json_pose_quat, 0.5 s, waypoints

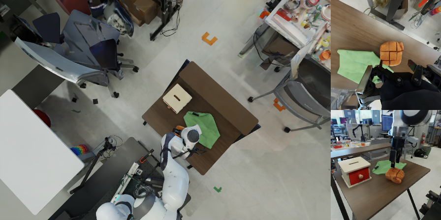R 597 92 97, -4 9 -100, -45 89 10, 88. Camera 511 167 1517, 8 9 -99, 73 -68 0
{"arm": {"position": [0.597, 0.092, 0.097], "rotation": [0.011, 0.231, -0.972, -0.048], "gripper": 0.088}}

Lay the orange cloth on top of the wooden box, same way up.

{"arm": {"position": [0.597, 0.093, 0.094], "rotation": [0.014, 0.230, -0.972, -0.051]}}
